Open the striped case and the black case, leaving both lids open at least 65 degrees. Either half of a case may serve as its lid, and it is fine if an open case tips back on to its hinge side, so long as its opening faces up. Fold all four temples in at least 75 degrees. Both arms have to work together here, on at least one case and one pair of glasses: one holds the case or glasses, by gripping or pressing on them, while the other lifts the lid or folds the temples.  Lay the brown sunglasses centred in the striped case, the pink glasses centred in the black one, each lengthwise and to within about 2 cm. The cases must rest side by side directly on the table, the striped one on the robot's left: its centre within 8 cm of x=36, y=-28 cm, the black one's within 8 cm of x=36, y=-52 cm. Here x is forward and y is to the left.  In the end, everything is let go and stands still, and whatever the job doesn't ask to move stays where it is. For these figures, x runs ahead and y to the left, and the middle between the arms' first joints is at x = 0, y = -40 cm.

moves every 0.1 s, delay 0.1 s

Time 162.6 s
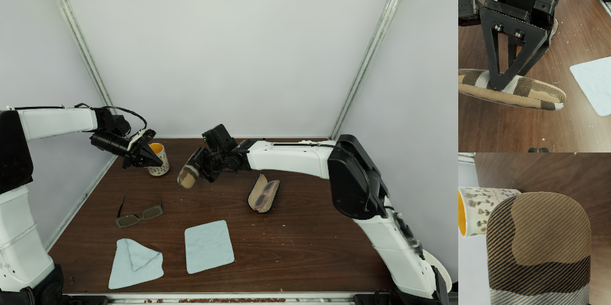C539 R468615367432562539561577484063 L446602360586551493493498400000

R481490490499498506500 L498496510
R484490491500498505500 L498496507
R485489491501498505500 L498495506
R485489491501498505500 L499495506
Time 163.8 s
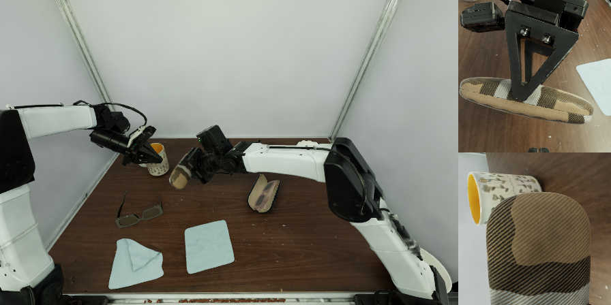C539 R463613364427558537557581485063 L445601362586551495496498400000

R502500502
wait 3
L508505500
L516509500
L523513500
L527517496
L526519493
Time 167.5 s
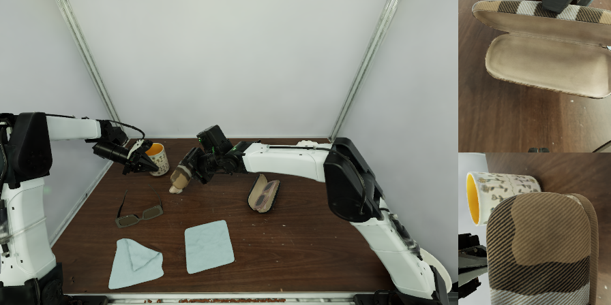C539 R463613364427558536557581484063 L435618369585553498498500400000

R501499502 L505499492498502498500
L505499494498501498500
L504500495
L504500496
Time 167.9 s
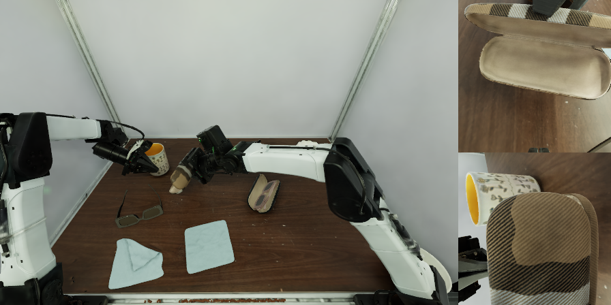C539 R463613364427558536557581484063 L436618368585553496496499400000

L502500497
hold
hold
hold
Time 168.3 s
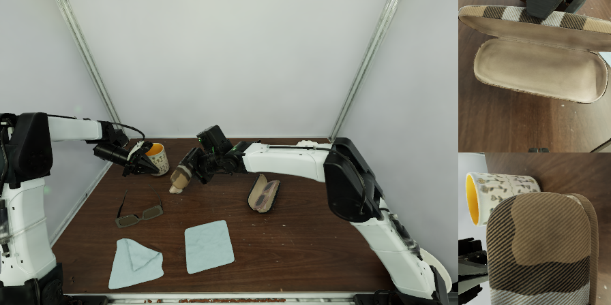C539 R463613365427558537557581484063 L437618367586551495496498400000

hold
R502508500502503505500
R503516499504507511500
R504521499506510516500
R499509501510512521500
R492490504514513526500
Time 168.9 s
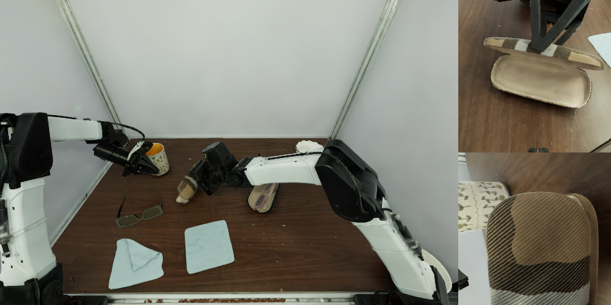C539 R468628363430558541555581479063 L437618367586551495496498400000

R489482505515513529500
R490481505512510523500
R494490505510509520500
R496500506508508517500
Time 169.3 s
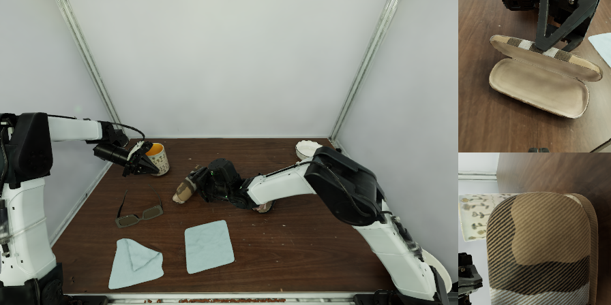C539 R467627363425539554536592484063 L437618367586551495496498400000

R499511503507508514500
R500518500504506510500
R499516498503504507500
R497511498502502506500
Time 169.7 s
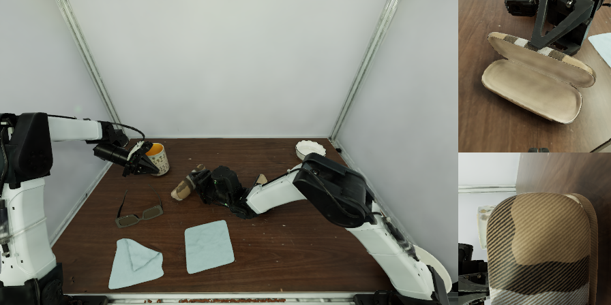C539 R467629364426527561524596487063 L437618367586551495496498400000

R497506499502501505500
R498510499502501503500
R498515498
R498517498
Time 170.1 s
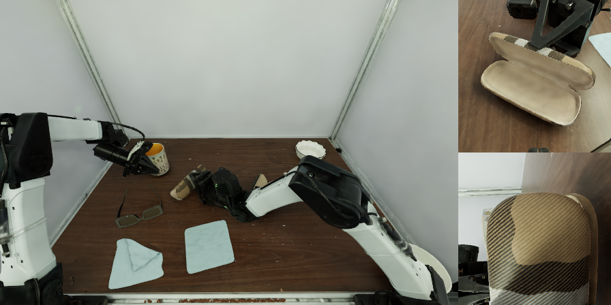C539 R467628365426523563520597488063 L437618367586551495496498400000

R498516497
R498512497
R497508497
R497508497
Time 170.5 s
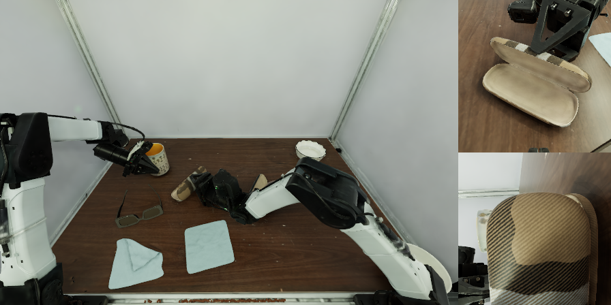C539 R467631365426523563520597488063 L437618367586551496496498400000

R497508497
R497508497
R498506498
R498505498
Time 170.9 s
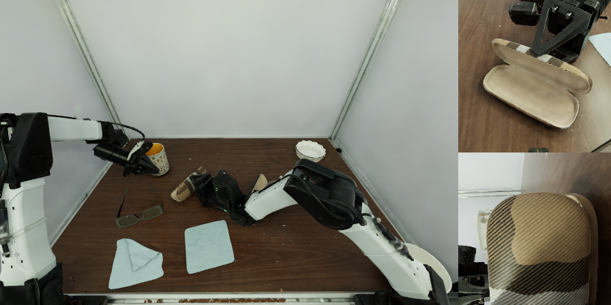C539 R467631365426521564519598489063 L437618367586551496496498400000

R499504498
R499505498
R499504499
R499504499
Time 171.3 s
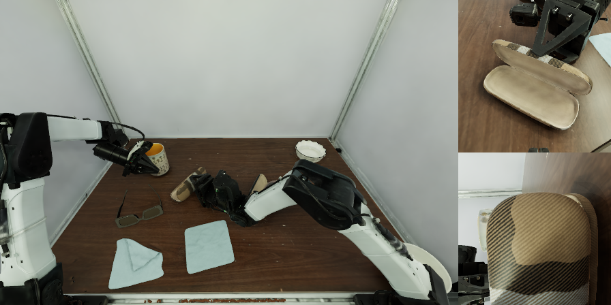C539 R467631365426521564518598489063 L437618367586551496496498400000

R499504499
R499503499
R499503499
R499502499
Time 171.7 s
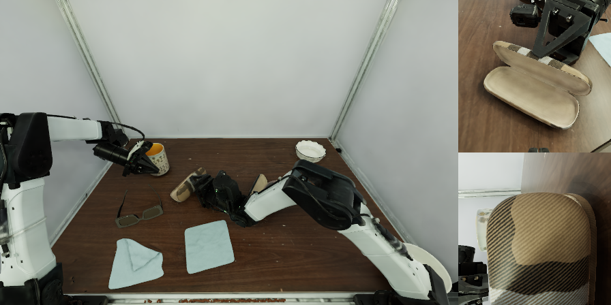C539 R467632364426521564519598489063 L437618367586551496496498400000

hold
hold
R500501500499499499514
R500501500499499499510
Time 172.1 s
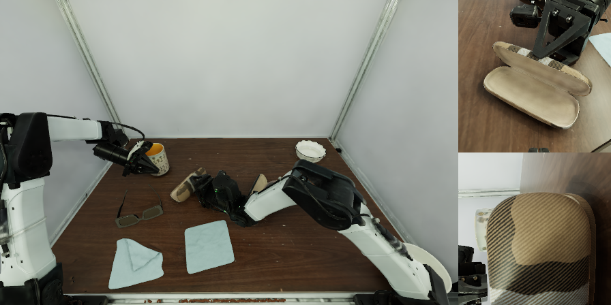C539 R467632364426522564519598489064 L437618367586551496496498400000

R500500500500500500507
R500498501
R500497501
R500497501
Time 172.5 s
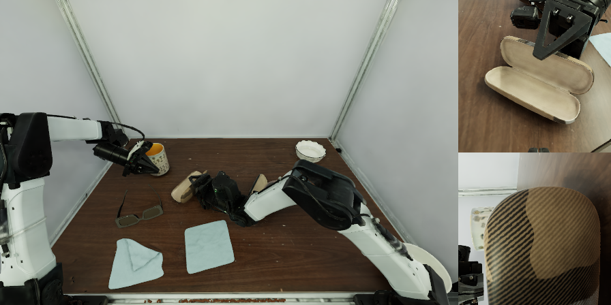C539 R466633364426523563520597488073 L437618367586551496496498400000

R500498501
R500497501
R500497501
R500498500
R500497501
R500498500
R500498500
R500498500
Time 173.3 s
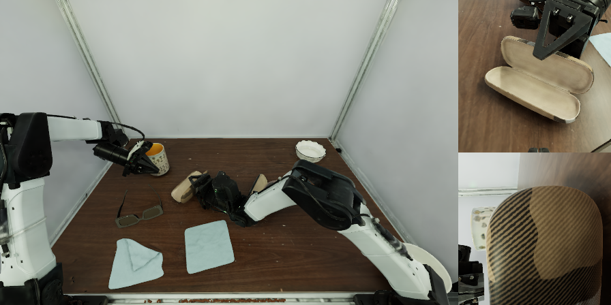C539 R466633364426523563520597488073 L437618367586551496496498400000

hold
hold
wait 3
R511499495496500493508 L497499491497498507536
R522498489492500486508 L493499481494496514536
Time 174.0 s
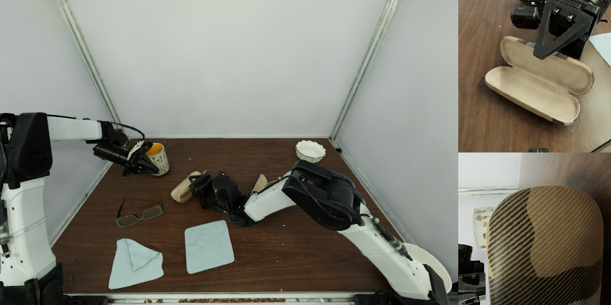C539 R466633364425522563519597489074 L437618367586552496496498400005

R533498483488500479505 L490497473492494521526
R540498478485500474500 L489496472492493524500
R537485480489500480500 L488499472492492526500
R535477482493500486500 L487504471490490527500
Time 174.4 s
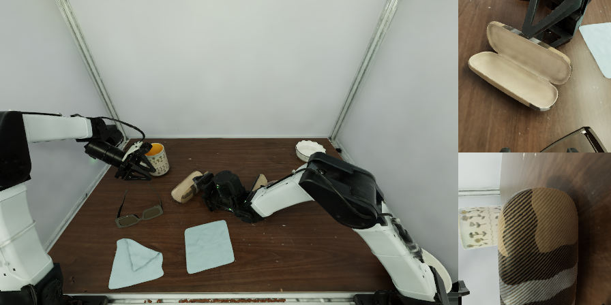C539 R473631360430538560533592480080 L435614358577564496502492400035

R528474486495499490500 L485507471490489528500
R522471489496499492500 L484507472490488528500
R520472493501493490500 L483506472491487528500
R522473493505487487500 L482506471491486528500
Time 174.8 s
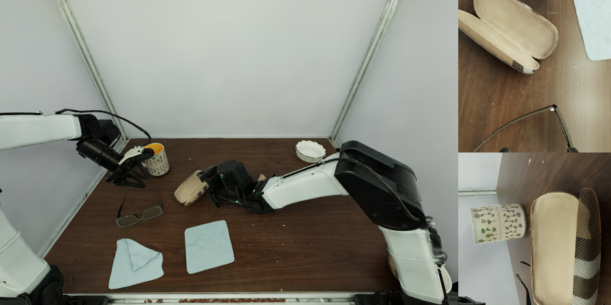C539 R478621357432544559538590477080 L432613349560580497513487402035

R528478493509482485500 L481506469491486528500
R535485494511479483500 L481505469492485528500
R541492495512478483500 L480504469492485529500
R540495494512476483500 L479504468493484529500
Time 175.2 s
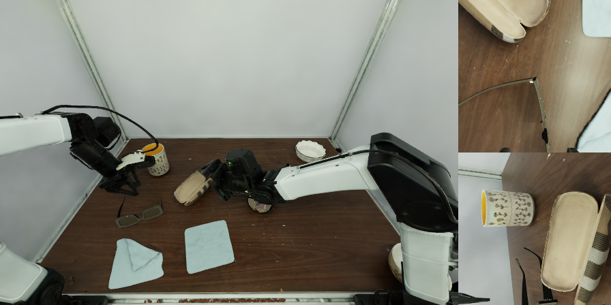C539 R483613355428546553549587492080 L429612340539592499526487404035

R539496491513475485494 L482505478494487522500
R537496489513474486494 L484506487496491516500
R537497488514474487489 L487507497497494510500
R537496487514473488489 L491507500497496507500
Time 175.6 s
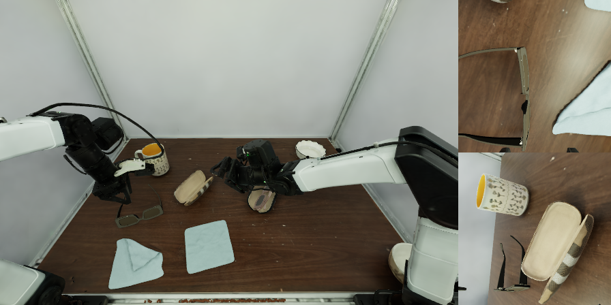C539 R493612356424549544559580513074 L427611333523597498538490408035

R537497487515473489489 L493506500498498505500
R538498486515473489489 L495506500498499504500
R538499485515472490489 L496505500498500503500
R537499483515472491489 L497505500498500502500
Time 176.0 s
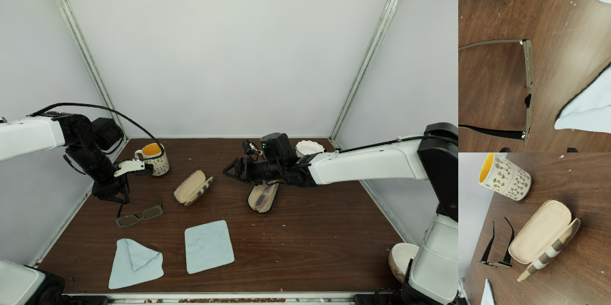C539 R502610356420550534560570538058 L425612333520598499540491409035

R537500482514472492489 L499505499
R537501481514472493489 L500504500
R538501481514472494489
R538501480514471495489
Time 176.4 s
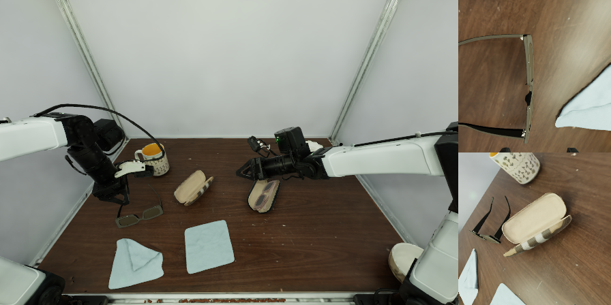C539 R511609356417551524554558562042 L425613333518598498541490409035

R538501478514471496489
R537500477514471497489
R536497477514471498489
R535493478515471500489
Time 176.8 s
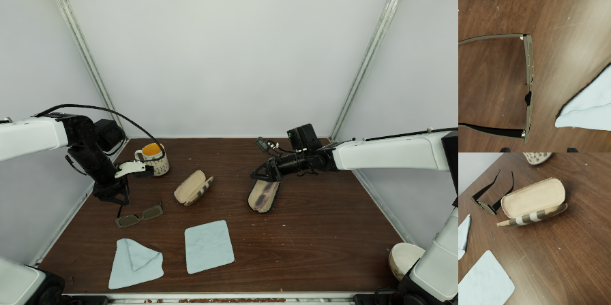C539 R522611355416553513540544580026 L425613333518598497541490409035

R534489480515471502489
R533486481516471503490
R533487480515471504492
R534492478513471505494
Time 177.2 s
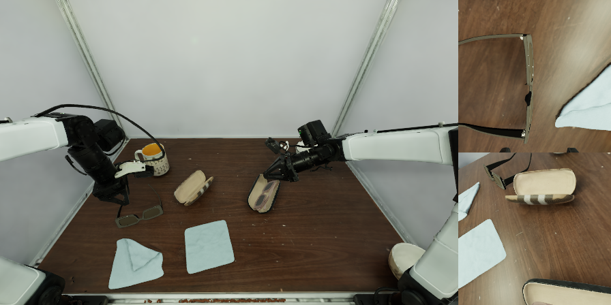C539 R531609354415553503520527594010 L425613333518598497541490409035

R525497478506478504495
R523499476503480505500
R520497475502481505500
R520493479502482506500
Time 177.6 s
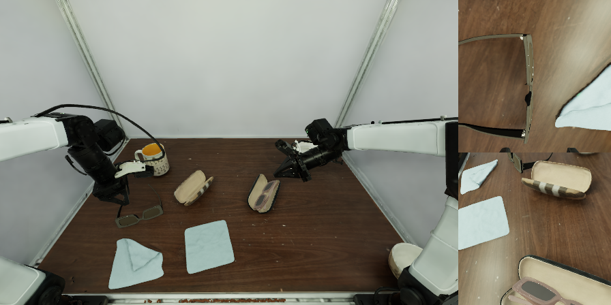C539 R539609353416554494500512599000 L425613333518598497541490409035

R517492483499487506500
R515492481497489506500
R512491481496491507500
R512490483496491507500
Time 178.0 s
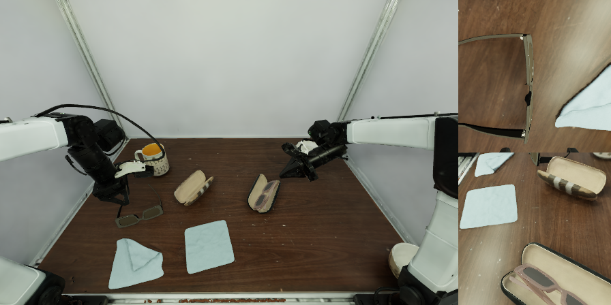C539 R543609352417554487486503599000 L425613333518598497541490409035

R513489485496492507500
R512489485496493507500
R512488484496493507500
R509488485494495507500
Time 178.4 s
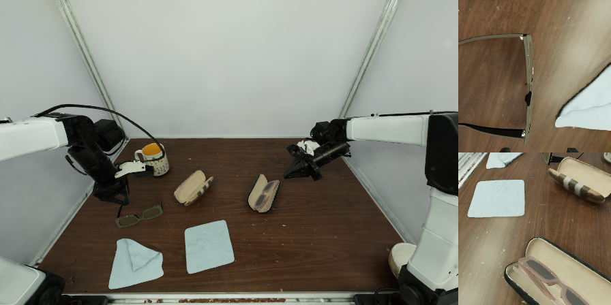C539 R546609351417554483478497597000 L425613333518598497541490409035

R506488487492498506500
R504489487491500506500
R502489487490501506500
R502489488490501505500
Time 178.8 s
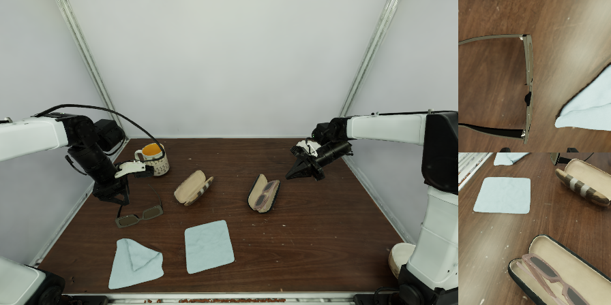C539 R548609350418553480473494596000 L425613333518598497541490409035

R502489488489502505500
R502490489490502504500
R501492491492502503500
R500495493494501502500
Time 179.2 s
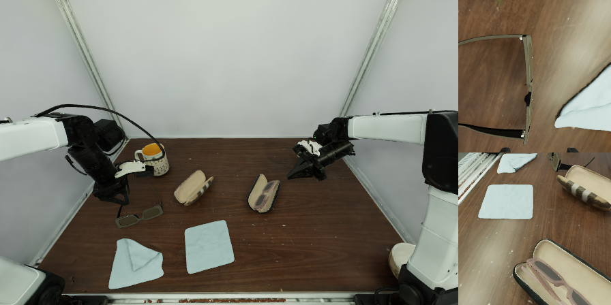C539 R548607349416550479474498597000 L425613333518598497541490409035

R500497495496500501500
R501499496
R501500498
hold
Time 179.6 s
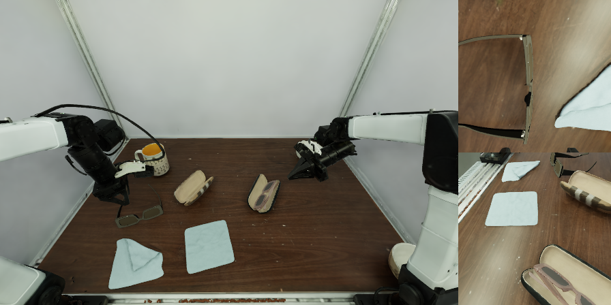C539 R548606347415547477475502597000 L425613333518598497541490409035

hold
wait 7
L499514501
L498529502500499500500
L497530503
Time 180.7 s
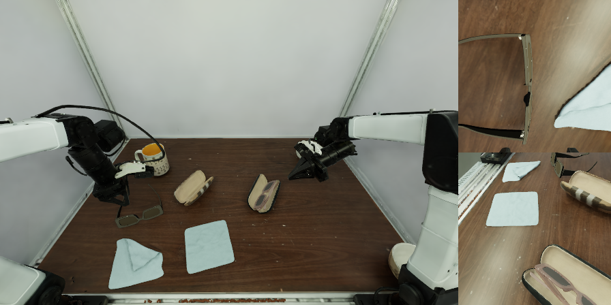C539 R548606347415547477474502597000 L425615332518598496541489409035

L499534508
L502533514505499499500
L501529513505498499500
L503527513505499499500
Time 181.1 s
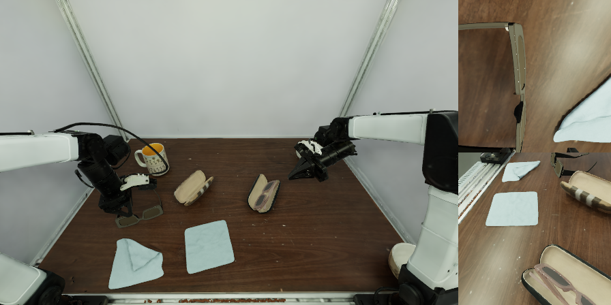C539 R548606347415547477474502597000 L424626330517598492541486410035

L505522514506499499500
L506522512506499499500
L505521510505498499500
L506517509504498500500
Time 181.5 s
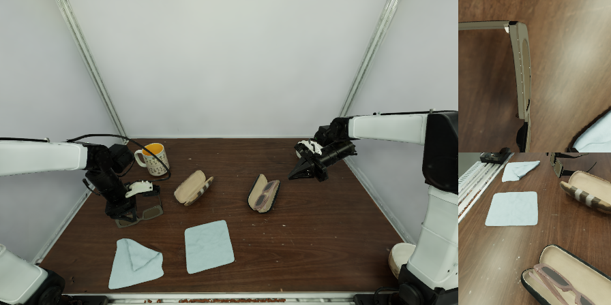C539 R548606347415547477474501597000 L425634331517598493541487410035

L504510510504498500500
L504508510504498500500
L503508508503498500500
L502510506503498500500
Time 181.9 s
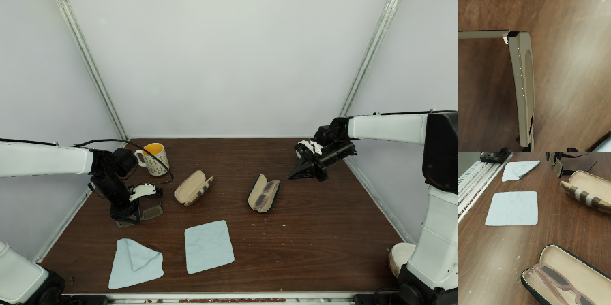C539 R548606347415547477474501597000 L426637331518598495540488409035

L502511506
L502510506503498500500
L503508507503498500500
L502505506503498500500
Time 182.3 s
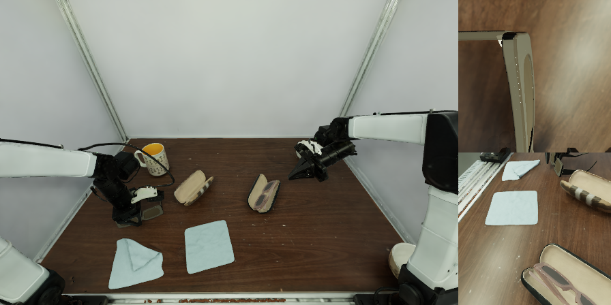C539 R548606347415548477474501597000 L426640331518598495541488409035

L502503506
L501501506502498500494
L501501505502498500494
L500501505502498500489
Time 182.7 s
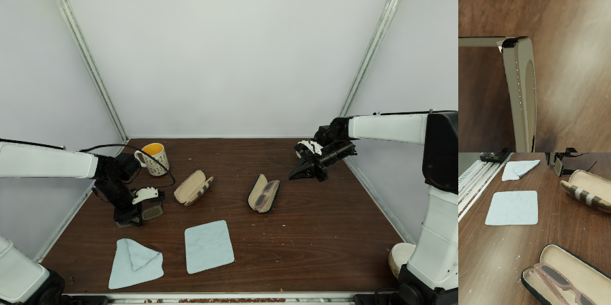C539 R548606347415548477474501597000 L427641332518598495541488409032

L500500505502498500489
L500500504501499500489
L500500503501499500489
L500500502500500500490
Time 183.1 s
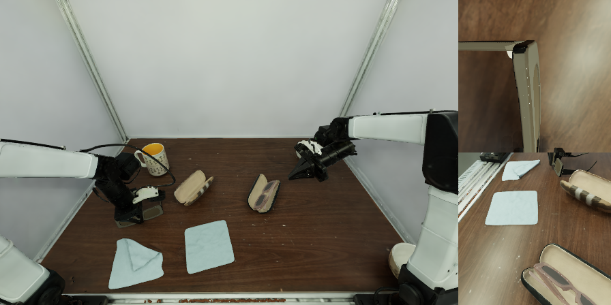C539 R548606347415548477474501597000 L427641332518598497542489410017

L500500502501500500492
L499500501500500501495
L500500501500500500495
L499500501
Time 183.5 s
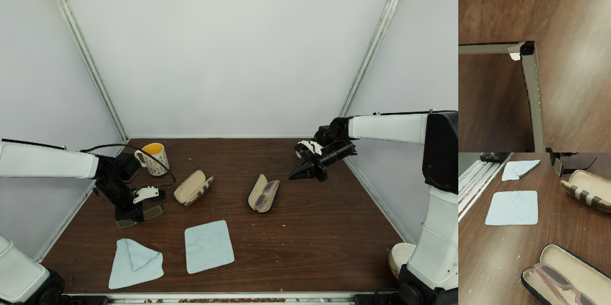C539 R548606347415548477474501597000 L427642333518598497542489410004

L499499501
L500499501
L500499501500500501504
L500500501
L500499501
hold
L499486501
L499472501
L500460501
L500451501
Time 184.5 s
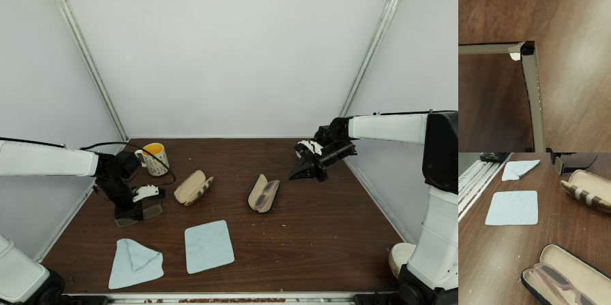C539 R548606347415548477474501597000 L427639333518598496542489410004

L505448498504507497500
L511448496506514494500
L523455495507520492500
L534461495508525490500
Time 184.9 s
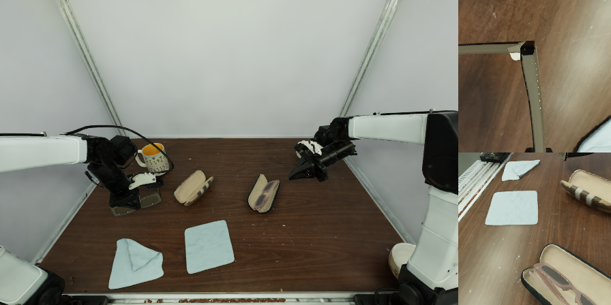C539 R548606347415548477474501597000 L428626335519598499538492408004

L544468497509526489500
L547473498511526488500
L549476501512526487500
L551479504514525487500
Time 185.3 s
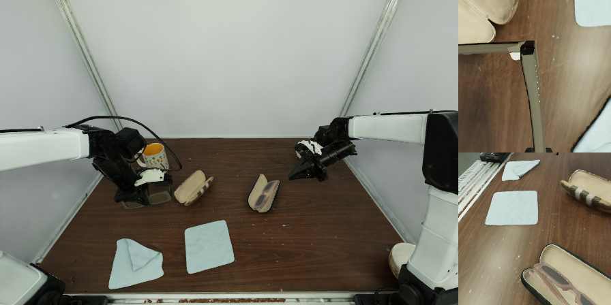C539 R548606347415548477474501597000 L440620334525597499515495401004

L553480509516525486500
L555482511517525486500
L556485512517525486500
L556487512518524486500
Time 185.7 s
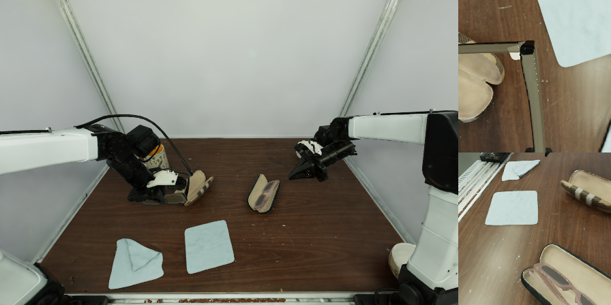C539 R548606347415548477474501597000 L453617333534594502492505400004

L557488512519524486500
L558487513520524486500
L559487514520524486500
L559486515521524486500
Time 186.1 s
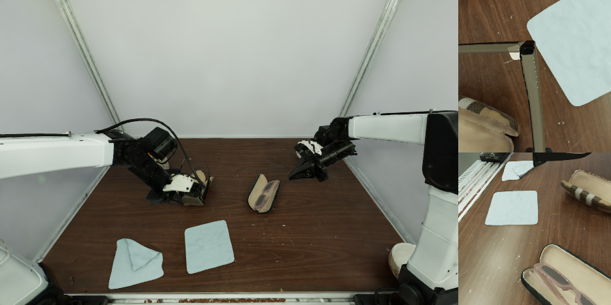C539 R548606347415548477474501597000 L467618334541591505472518406004

L559486514522524485500
L560486513522524485500
L561485513523523485500
L561485514524523485500
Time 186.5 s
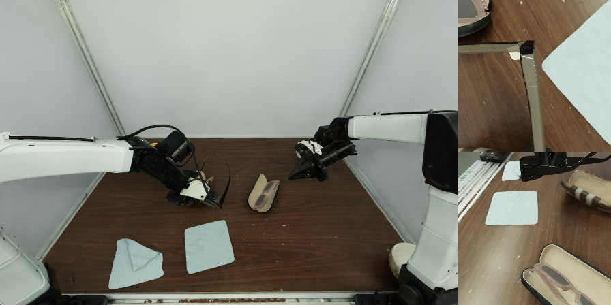C539 R548606347415548477474501597000 L482619336549587508455533417004

L561484514525522485500
L561484514525522486500
L560483515526521486500
L557482515525519487500
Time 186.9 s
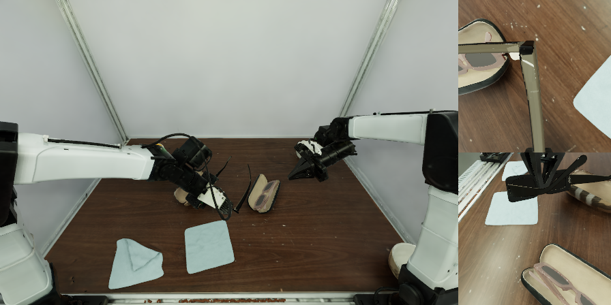C539 R548606347415548477474501597000 L497622337557581510442549434004

L545482514522515488500
R493500505 L536481514520512489500
R488500508 L530480513517509490500
R484500511 L527480512516508491500
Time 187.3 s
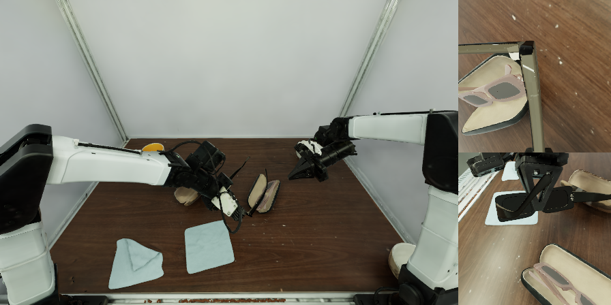C539 R548606348415548477475501597000 L507623338564576512437560450004

R483501512 L525480511514507492500
R482501509 L522481510513506492500
R484501507 L519482510512505493500
R486501507 L518482510511505493500
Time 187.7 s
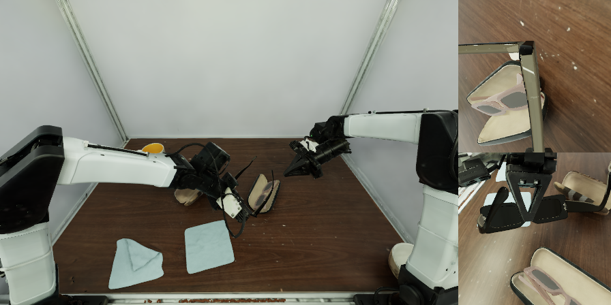C539 R545606351415548478475501597000 L512623338566574513436565458004

R486500507 L518482509511504493500
R486501507 L519481509511504493500
R487500505 L517482508510504493500
R490501503 L515482508509503493500
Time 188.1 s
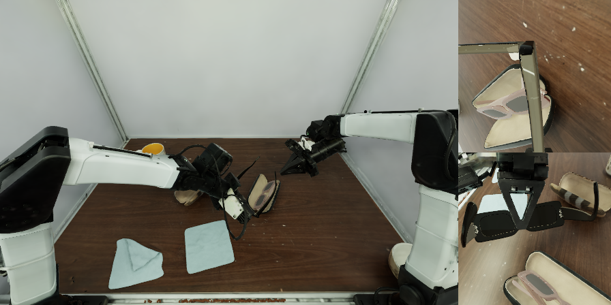C539 R543606353415548478475501597000 L514623339567573514436567462004

R492500502 L513481509508502493500
R493500502 L511481508507502494500
R493500501 L511481508507502494500
R493501501 L511482507507502494500
